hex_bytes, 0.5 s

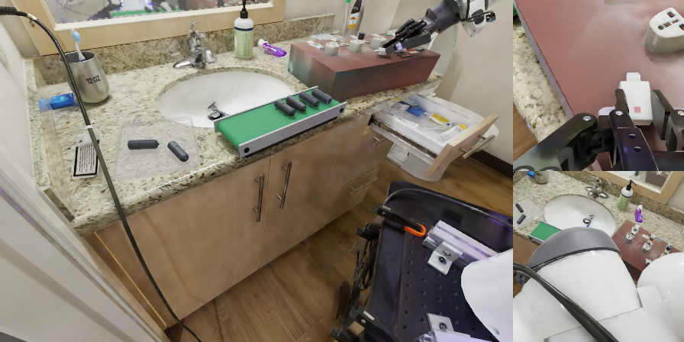R 401 238 775, -77 64 6, 8 0 100, 24. Camera 354, 3 70 71, 100 -4 0

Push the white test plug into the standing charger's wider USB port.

99A8D56F483046859CFFE
